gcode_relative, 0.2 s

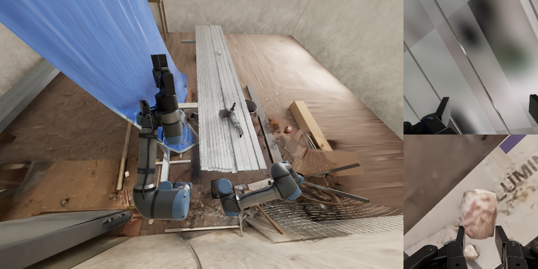R 28 -839 185, 10 -6 -99, -52 -86 0, 36. L 268 95 1386, 42 4 91, -80 -45 39, 87. Camera -118 -8 1564, 51 -6 -86, -5 -100 4

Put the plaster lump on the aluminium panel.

T1 G91 G1 X-17.2 Y2.8 Z-46.6 A-0.5 B-0.7 C-2.4 S0.0
T2 G91 G1 X-17.7 Y39.0 Z5.3 A-3.2 B6.8 C12.6 S87.2
